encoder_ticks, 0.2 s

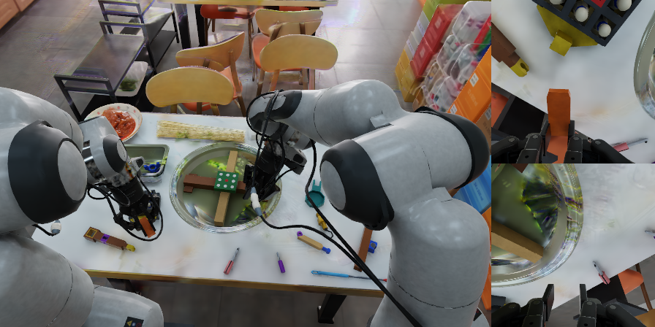R joints 32 21 -11 -118 40 112 46, 415 26 117, -47 39 -79, -73 -67 10, 33. L joints -7 -4 22 -152 -12 121 -17, 298 316 102, -35 -30 -89, 65 -76 0, 24. Camera -120 -2 952, 63 5 -78, 8 -100 0
2413,2290,1921,711,2509,3317,2572,33,1972,1997,2300,323,1917,3428,1856,24

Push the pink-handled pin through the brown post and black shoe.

2395,2324,1950,720,2520,3248,2463,34,2012,2034,2342,381,1887,3405,1808,0
